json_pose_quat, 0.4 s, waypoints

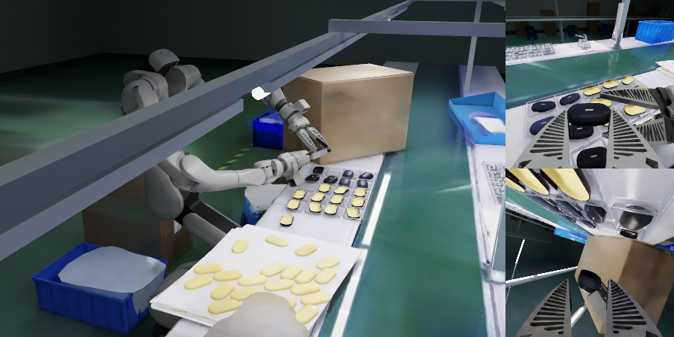R 525 310 143, 38 93 0, -88 36 -33, 64. L 522 351 155, 76 -33 -56, -38 -92 3, 72. Camera 971 -1660 803, -33 88 -34, 94 35 0
{"right": {"position": [0.525, 0.310, 0.143], "rotation": [0.644, -0.486, 0.515, 0.291], "gripper": 0.064}, "left": {"position": [0.522, 0.351, 0.155], "rotation": [0.105, 0.866, -0.166, 0.460], "gripper": 0.072}}

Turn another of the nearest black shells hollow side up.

{"right": {"rotation": [0.644, -0.486, 0.514, 0.291], "gripper": 0.066}, "left": {"position": [0.516, 0.334, 0.157], "rotation": [0.109, 0.865, -0.166, 0.462], "gripper": 0.062}}
